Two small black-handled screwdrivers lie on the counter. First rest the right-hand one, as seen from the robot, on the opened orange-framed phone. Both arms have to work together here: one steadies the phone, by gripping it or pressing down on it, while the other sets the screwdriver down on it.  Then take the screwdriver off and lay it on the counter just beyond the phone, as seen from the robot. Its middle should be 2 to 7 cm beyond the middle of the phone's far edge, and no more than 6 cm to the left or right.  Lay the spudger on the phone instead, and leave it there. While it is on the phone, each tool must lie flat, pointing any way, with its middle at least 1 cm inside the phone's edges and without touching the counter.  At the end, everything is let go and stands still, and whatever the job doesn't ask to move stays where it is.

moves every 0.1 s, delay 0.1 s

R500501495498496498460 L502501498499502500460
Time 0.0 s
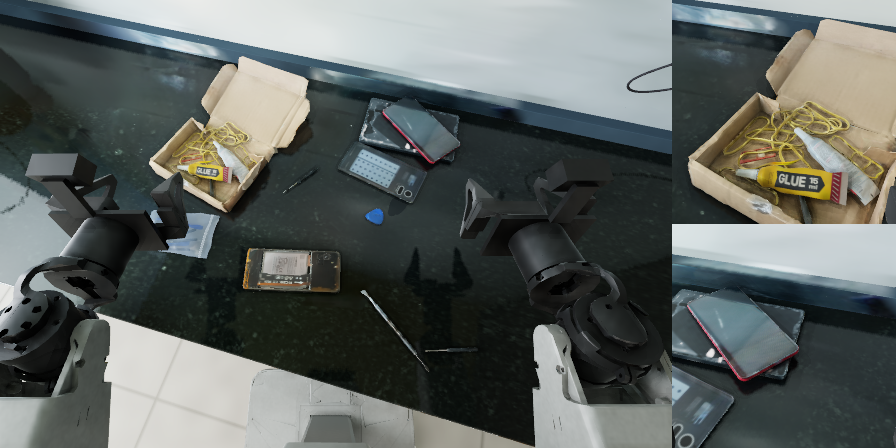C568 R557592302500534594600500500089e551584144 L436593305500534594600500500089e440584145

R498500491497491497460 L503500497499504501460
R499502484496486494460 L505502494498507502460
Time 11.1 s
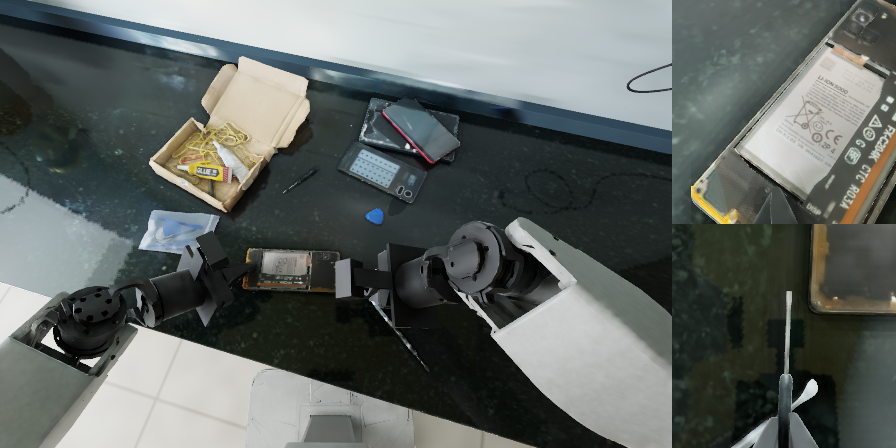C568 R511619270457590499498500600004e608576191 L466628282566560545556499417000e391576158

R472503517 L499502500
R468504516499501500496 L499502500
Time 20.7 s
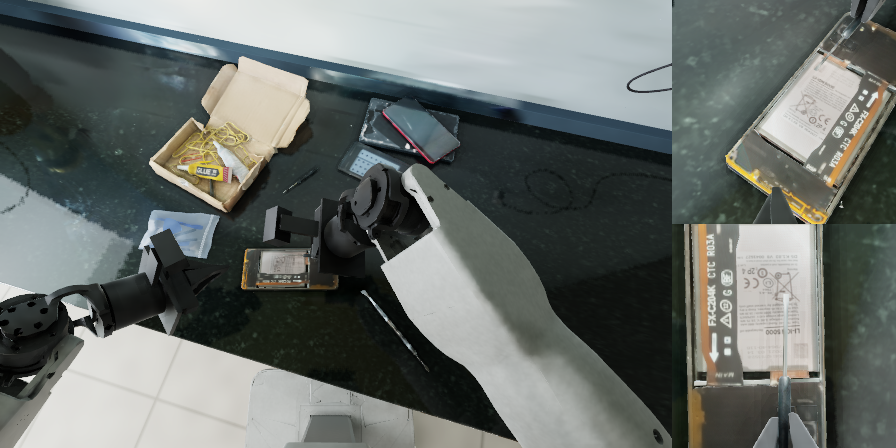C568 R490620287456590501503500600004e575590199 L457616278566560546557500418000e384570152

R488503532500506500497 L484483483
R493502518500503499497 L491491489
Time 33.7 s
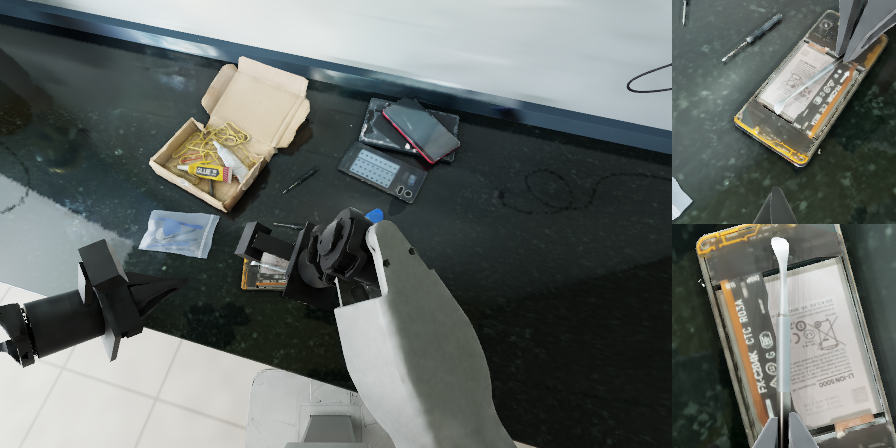C568 R483622279458590511526500597004e545593174 L449606271565561545557500418000e378561145

R492508505500498500496
R494507503
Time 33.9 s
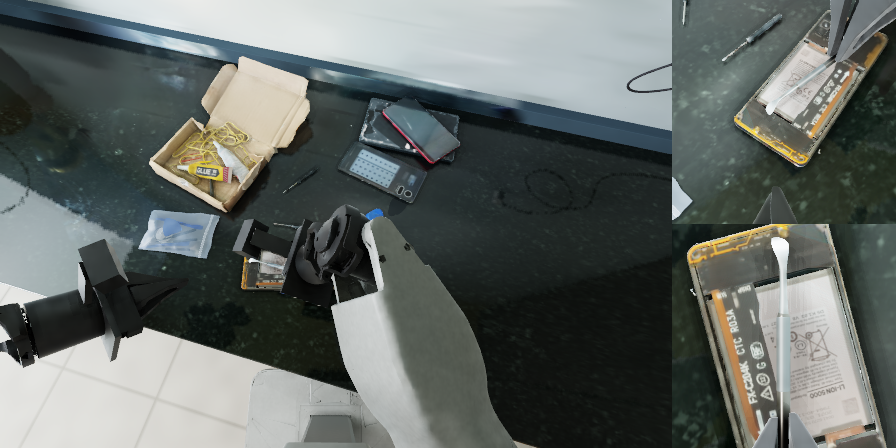C568 R482622280458590511525499597004e545593175 L449606271565561545557500418000e378561145

R497504502e502501505 Le500500500
R498505501
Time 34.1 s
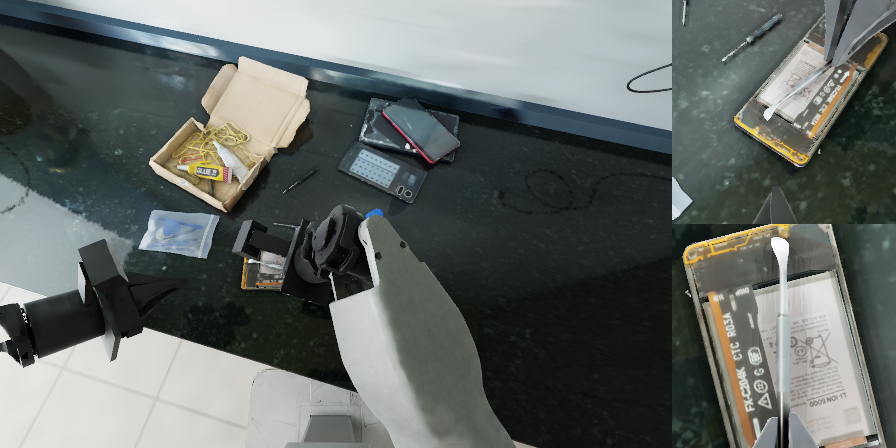C568 R482623281458590511524499597004e545593176 L449606271565561545557500418000e378561145

R499508500
R500511500
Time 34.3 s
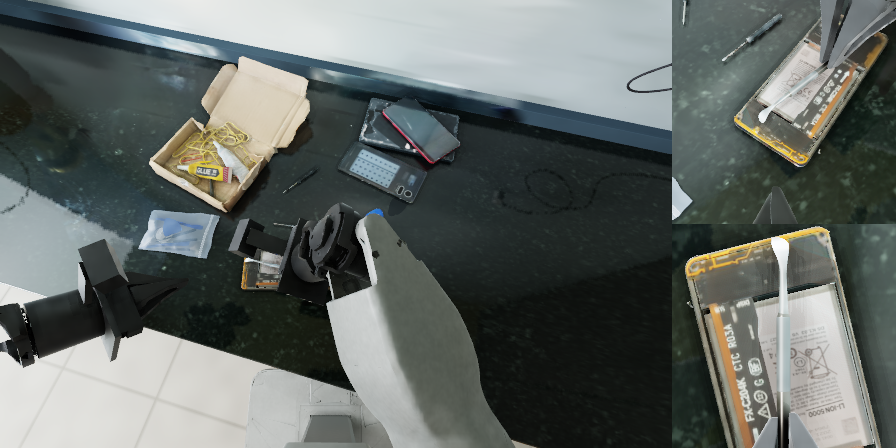C568 R481623281458590511524499597004e544593176 L449606271565561545557500418000e378561145

R499512500
R499509500e494499498
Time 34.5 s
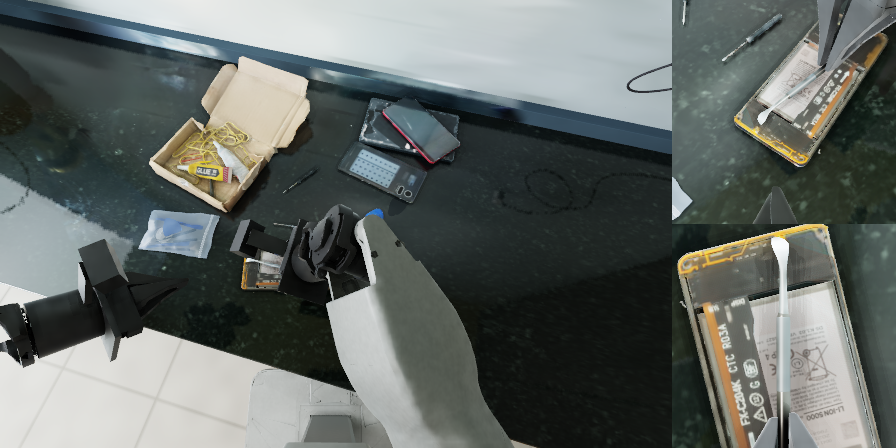C568 R481625281458590511523499597004e544593176 L449606271565561545557500418000e378561145

R499506499e494500498
R499503499
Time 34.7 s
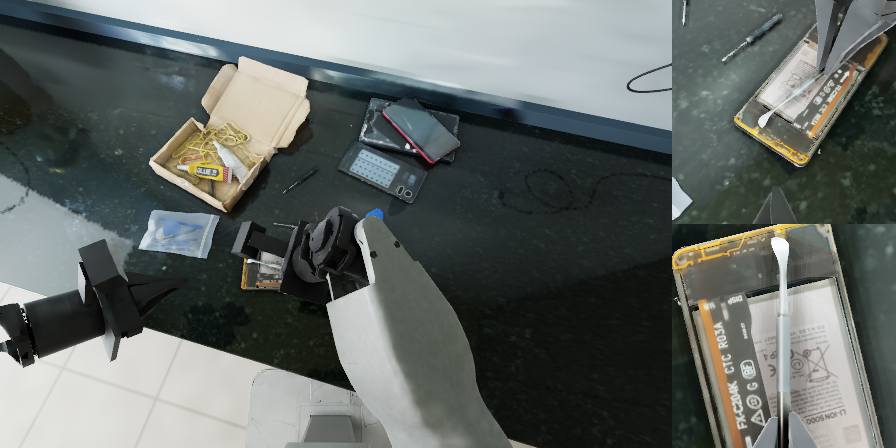C568 R481626281458590511523499597004e544593176 L449606271565561545557500418000e378561145

R500503499
R500503499
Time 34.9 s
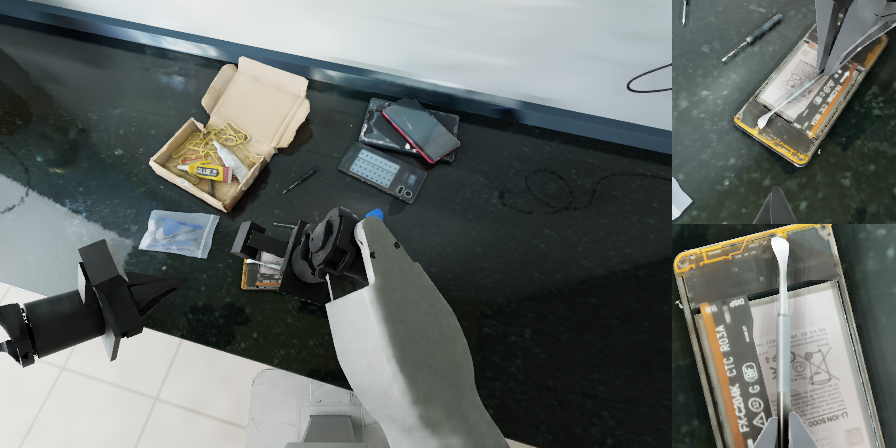C568 R481626281457590511523499597004e543593176 L449606271565561545557500418000e378561145

R500503500
R500503499
hold
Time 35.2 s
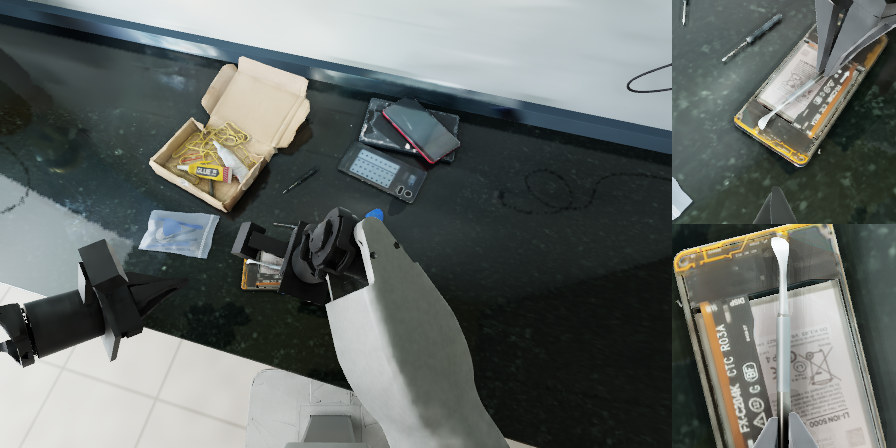C568 R481626281458590511523499597004e543593176 L449606271565561545557500418000e378561145

hold
hold
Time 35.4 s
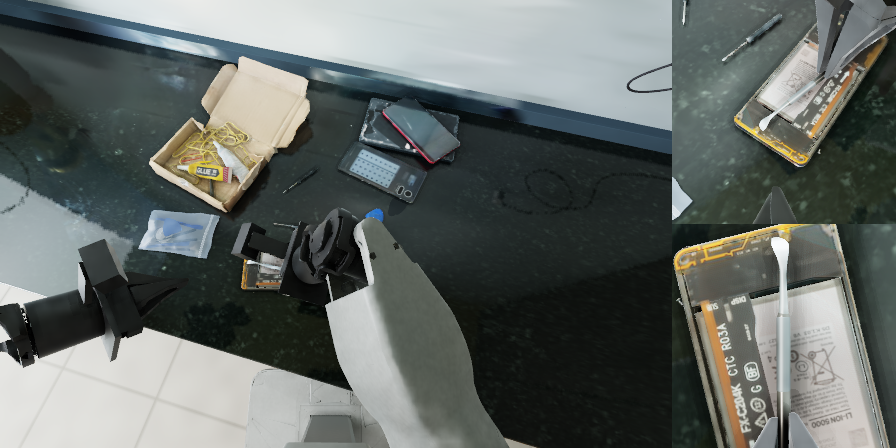C568 R481626281458590510523500597004e543593176 L449606271565561545557500418000e378561145

hold
R500500501500500500519 L500500500500500500522
R500499501500500500519 L501500500500500500522
R500494500500500500515 L500500500500500500518
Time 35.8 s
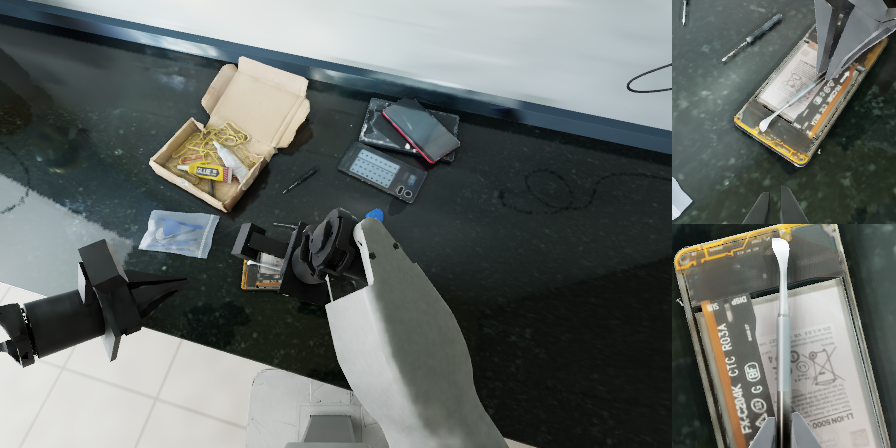C568 R481627281458590510523500597007e543593176 L449606271565561545557500418004e378561145

R500489500
R504480501
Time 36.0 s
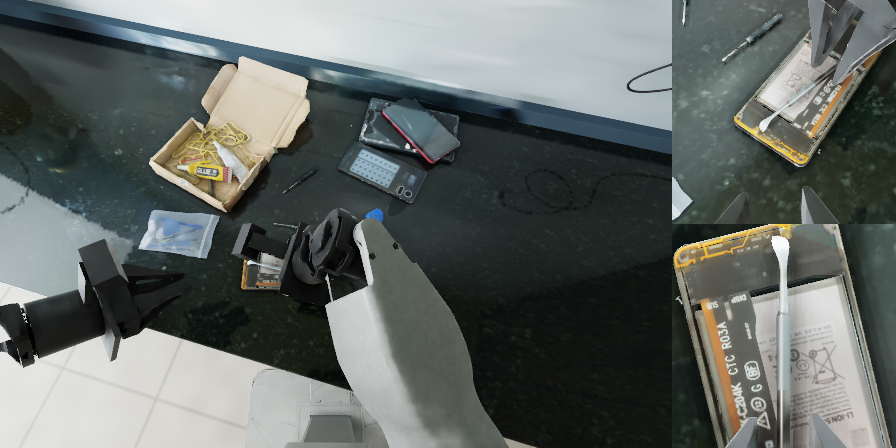C568 R481626281458590510523500597021e543593176 L449606271565561545557500418021e378561145

R508470503
R514464506
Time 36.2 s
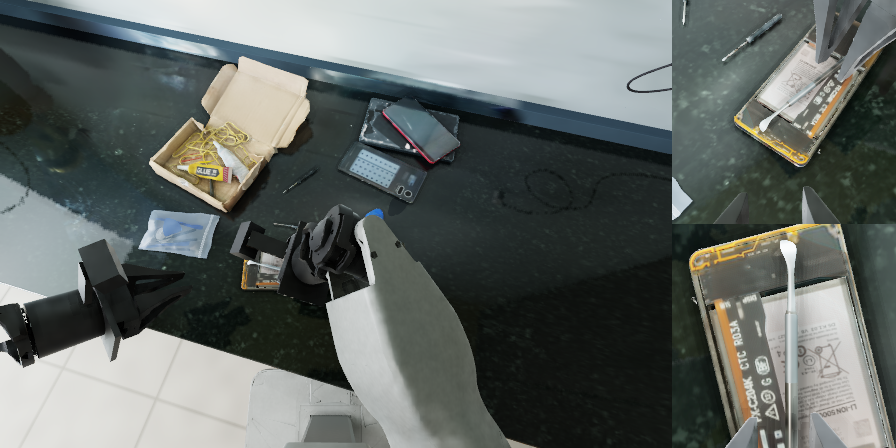C568 R481623280457590509523501597021e544593176 L449606271565561545557500418022e378561145

R520467507
R519473506e506501508
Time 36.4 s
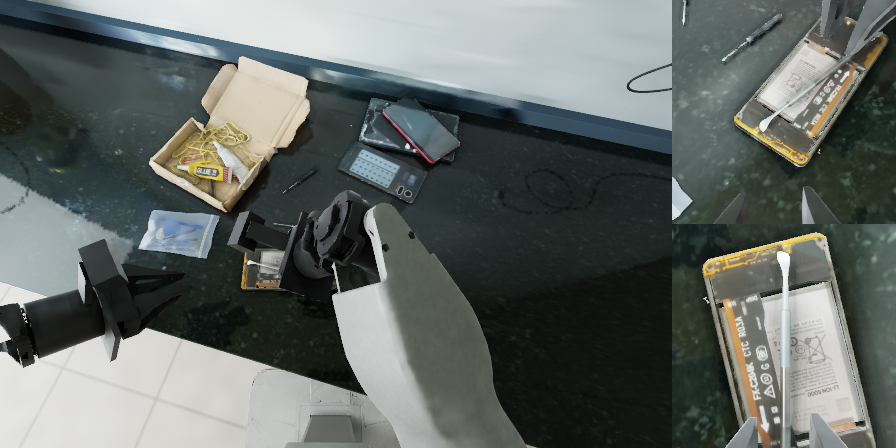C568 R483616280457590509523501597021e546594178 L449606271565561545557500418022e378561145

R517478506e503501506
R512481504
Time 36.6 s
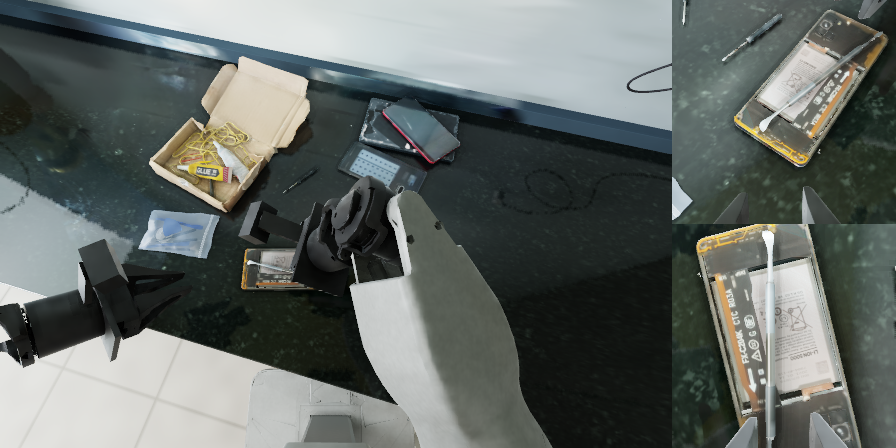C568 R488612282458590510524501597021e548594179 L449606271565561545557500418022e378561145

R509483502
R508486503
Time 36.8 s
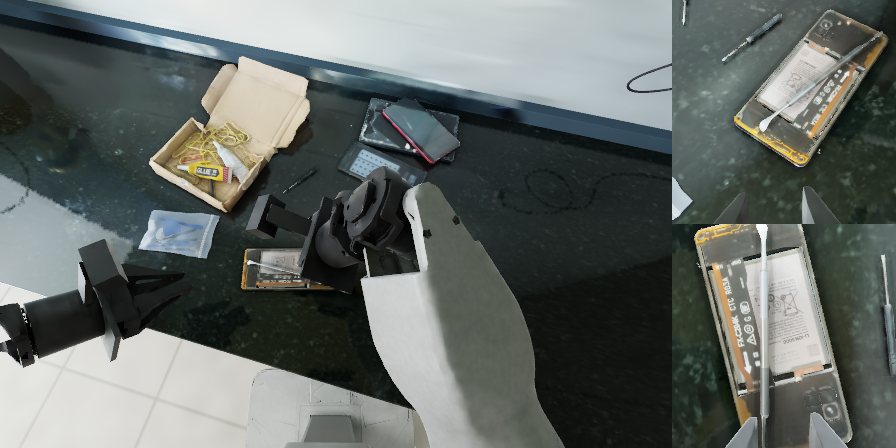C568 R489609282457590509523501597021e548594180 L449606271565561545557500418022e378561145

R508489503
R506493502
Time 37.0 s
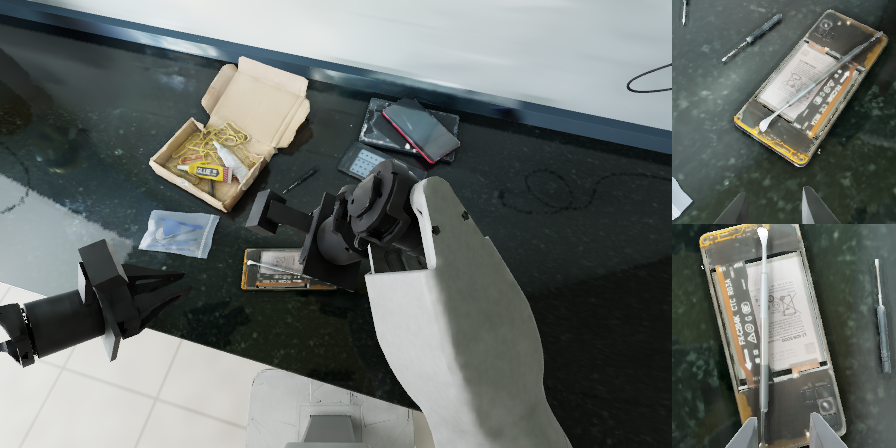C568 R490607282457590509523501597021e549594181 L449606271565561545557500418022e378561145

R504492502e497500501
R504491501e497500501
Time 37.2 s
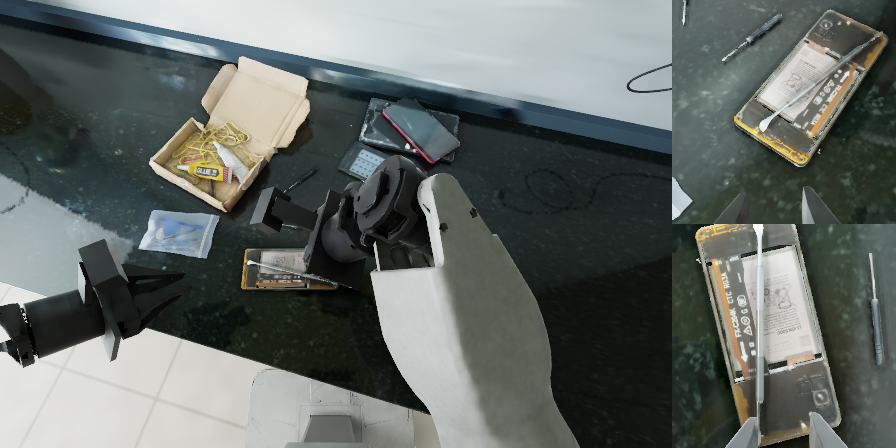C568 R491607283458590510523501597021e549594181 L449606271565561545557500418022e378561145

R505490502
R504490501
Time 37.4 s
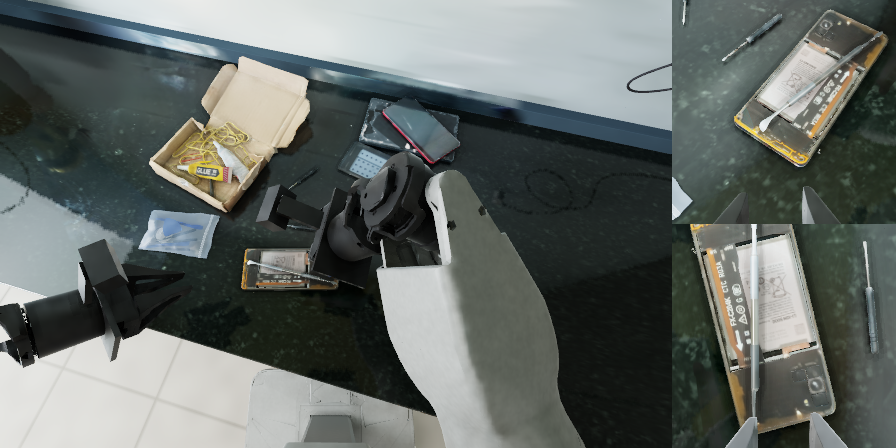C568 R493606283458590510523500597021e550594181 L449606271565561545557500418022e378561145

R504492501
R503494502
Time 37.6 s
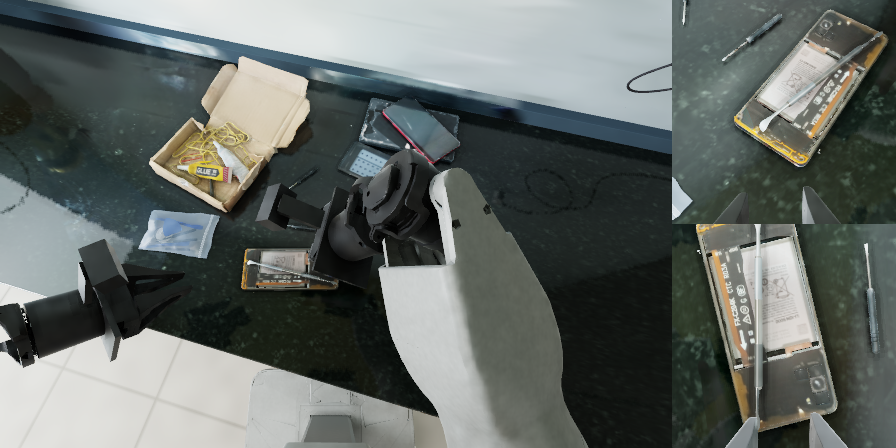C568 R493605283458590509523501597021e550594182 L449606271565561545557500418022e378561145

R501495501
R500496501
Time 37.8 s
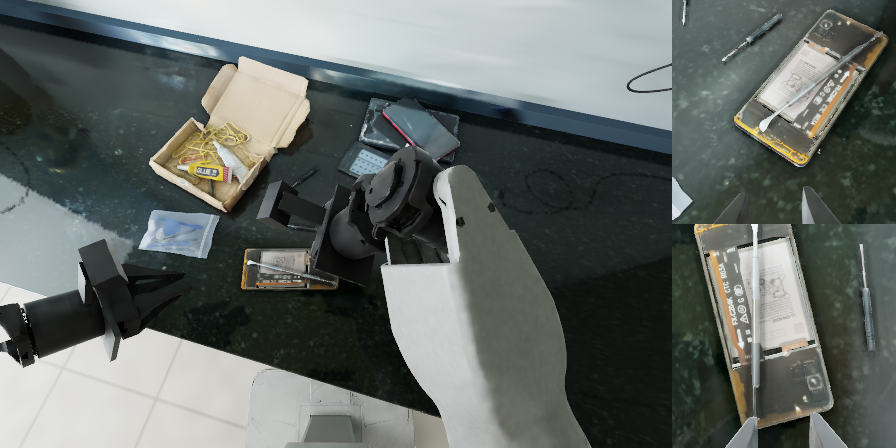C568 R494604283458590510523500597021e550594182 L449606271565561545557500418022e378561145

R501496501
R501496501
R500497500
hold
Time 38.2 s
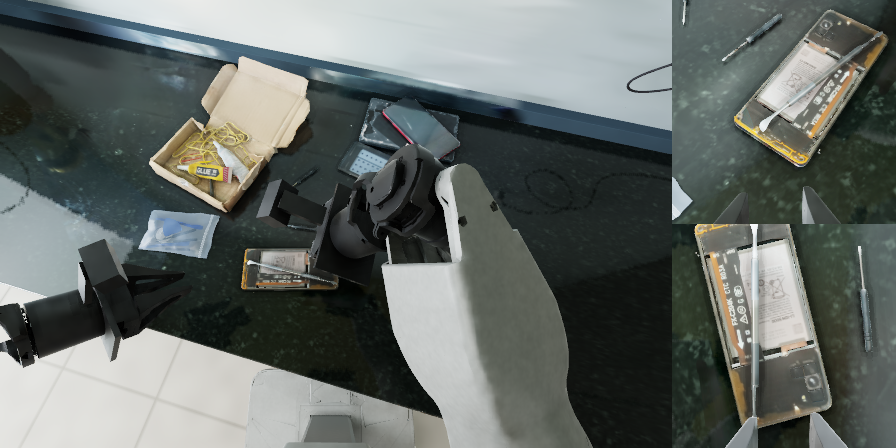C568 R494603283457590510523500597021e550594182 L449606271565561545557500418022e378561145

hold
hold
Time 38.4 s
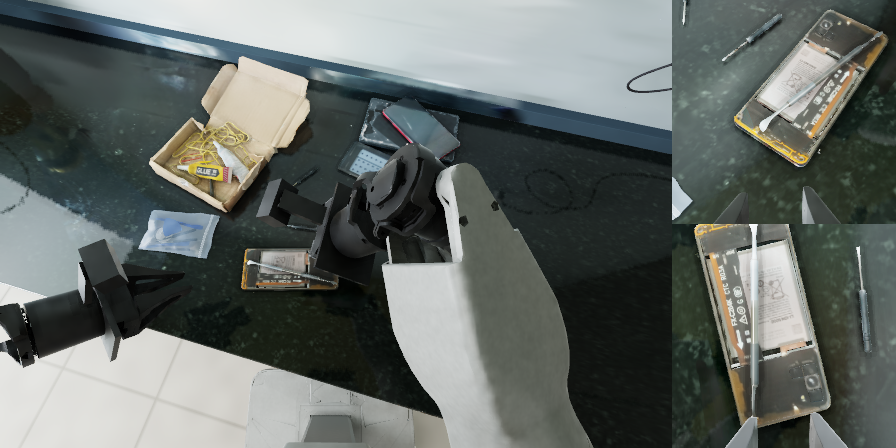C568 R494603283457590510523500597021e550594182 L449606271565561545557500418022e378561145

hold
hold
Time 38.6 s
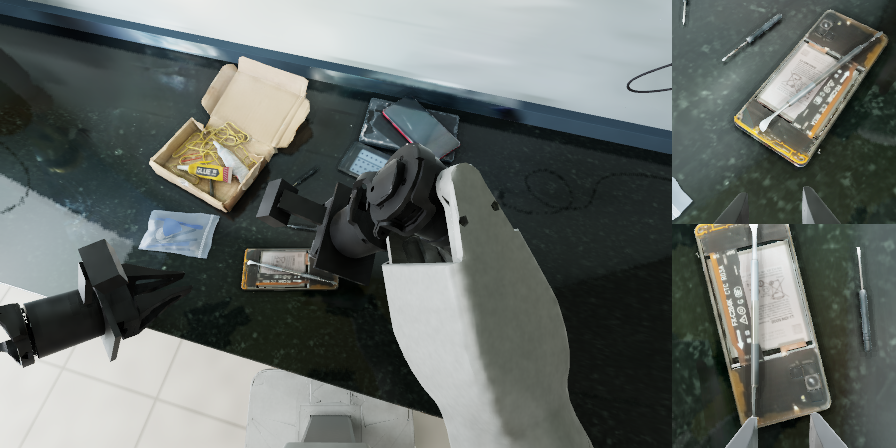C568 R494603283457590510523500597021e550594182 L449606271565561545557500418022e378561145

hold
hold
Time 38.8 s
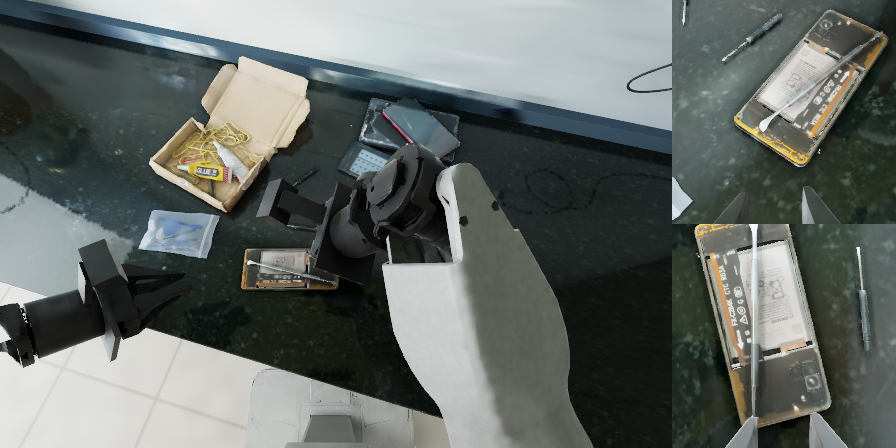C568 R494603283457590510523500597021e550594182 L449606271565561545557500418022e378561145

hold
hold
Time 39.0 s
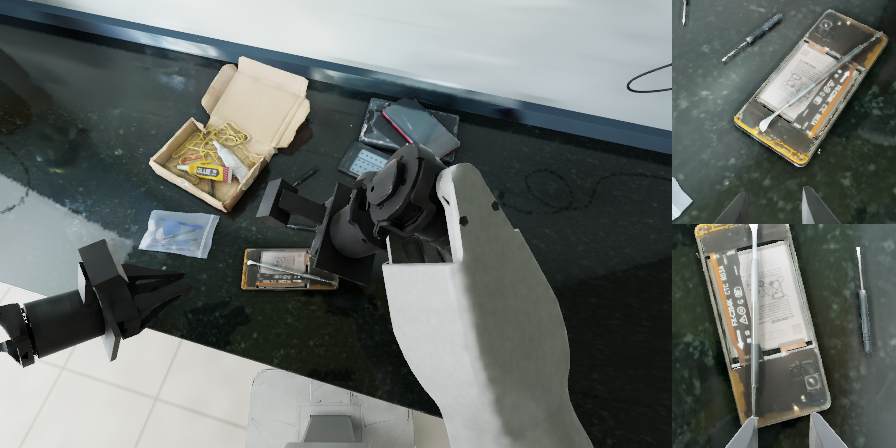C568 R494603283457590510523500597021e550594182 L449606271565561545557500418022e378561145

hold
hold
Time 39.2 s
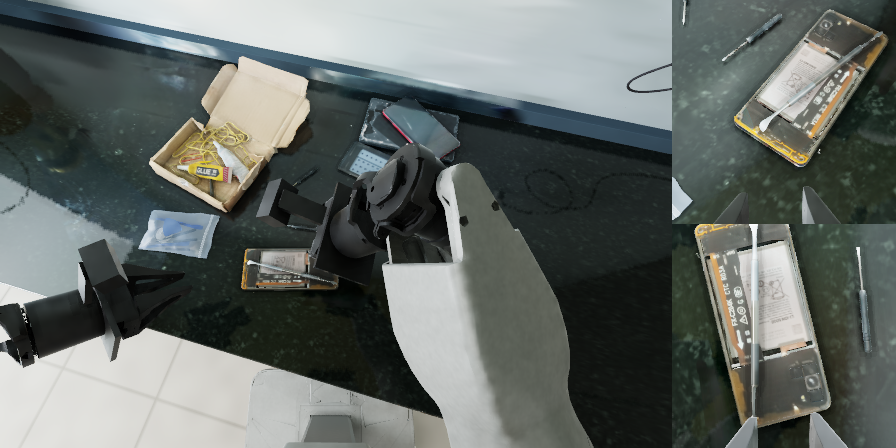C568 R494603283457590510523500597021e550594182 L449606271565561545557500418022e378561145

hold
hold
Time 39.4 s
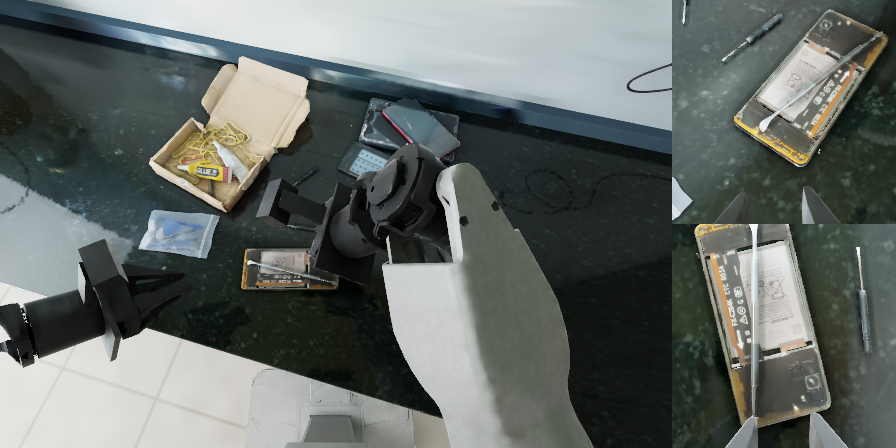C568 R494603283457590510523500597021e550594182 L449606271565561545557500418022e378561145

done
